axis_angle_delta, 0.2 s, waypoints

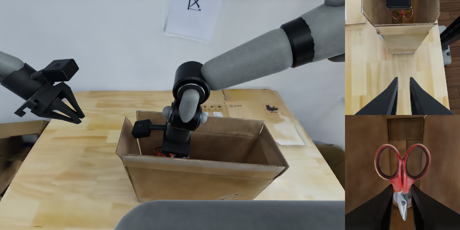R 315 57 246, -4 13 -99, 99 -10 -5, 22. L 331 276 381, -5 -57 -82, -100 9 0, 14. Base. Camera 66 62 671, 69 -1 -72, 0 -100 1

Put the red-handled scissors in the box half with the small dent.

right position: -0.2 -0.2 -3.0; rotation: -0.71 0.70 0.06 0.3; gripper: 0.0
left position: 0.0 0.0 0.0; rotation: 0.92 0.37 -0.12 0.1; gripper: 1.5
base: 0.0 0.0 0.0
